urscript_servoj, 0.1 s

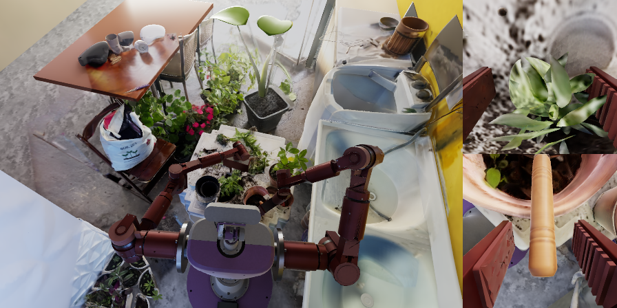R joints 42 88 -45 -119 108 33 58, 290 -178 157, 14 10 -99, 61 -80 1, 40. L joints 14 103 4 -43 -81 79 -43, 572 6 12, 0 0 -100, -25 -97 0, 62. Camera -193 -12 1383, 55 4 -84, 8 -100 1
servoj([0.7332, 1.5424, -0.7900, -2.0856, 1.8908, 0.5785, 1.0114]) # right
rq_move(145) # right
servoj([0.2488, 1.7994, 0.0734, -0.7470, -1.4194, 1.3821, -0.7504]) # left
rq_move(82) # left

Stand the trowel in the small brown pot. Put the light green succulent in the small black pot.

rq_move(242) # right
servoj([0.2520, 1.8006, 0.0717, -0.7454, -1.4170, 1.3796, -0.7475]) # left
rq_move(153) # left
